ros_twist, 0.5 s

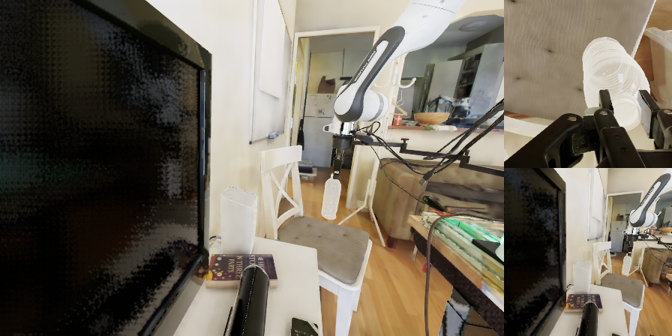R 335 -378 227, 0 -3 -100, 23 97 -3, 26. Camera 507 453 445, 21 -94 -25, -97 -23 4

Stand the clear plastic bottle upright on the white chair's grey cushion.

twist: {linear: {x: -0.043, y: -0.108, z: -0.088}, angular: {x: 0.01, y: 0.00, z: 0.01}}
gripper: {position: 0.000}
